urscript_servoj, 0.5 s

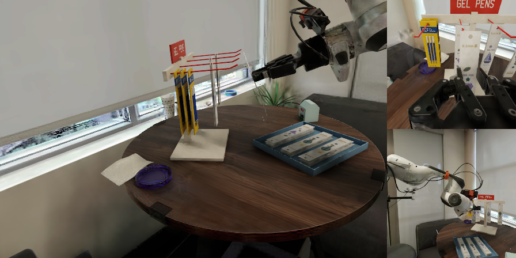R joints 6 -7 -10 -126 97 145 66, 668 30 232, 79 52 -33, 55 -83 0, 32. Camera 302 626 386, 67 -63 -39, -71 -70 -9
servoj([0.1058, -0.1142, -0.1791, -2.1949, 1.6853, 2.5333, 1.1553])
rq_move(162)

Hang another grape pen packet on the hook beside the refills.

servoj([0.1078, -0.1055, -0.1660, -2.1950, 1.6883, 2.5509, 1.1610])
rq_move(255)
